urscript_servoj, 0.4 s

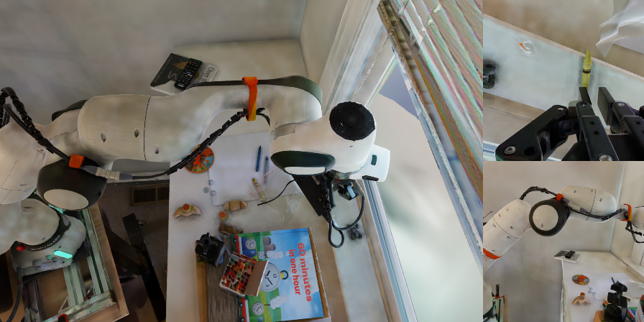R joints -14 43 -13 -56 16 111 -30, 758 -281 105, 21 1 -98, -4 100 0, 16. Camera 405 -465 850, 20 41 -89, 90 -43 1
servoj([-0.2521, 0.7589, -0.2291, -0.9816, 0.2753, 1.9328, -0.5187])
rq_move(208)

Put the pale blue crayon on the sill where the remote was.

servoj([-0.2331, 0.4732, -0.1987, -1.3938, 0.2718, 2.0248, -0.8441])
rq_move(207)
